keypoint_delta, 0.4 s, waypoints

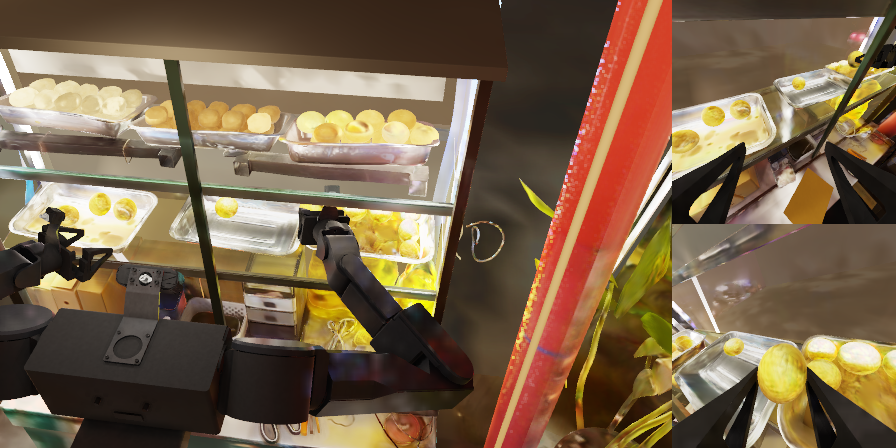R -54 933 1027, -34 24 91, 93 25 28, 51. L -503 913 912, 56 35 75, 80 0 -60, 89. Camera 1036, 0 69 73, 100 0 0

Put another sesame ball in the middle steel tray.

R394513548516512507512492501 L500500500503500498496500503
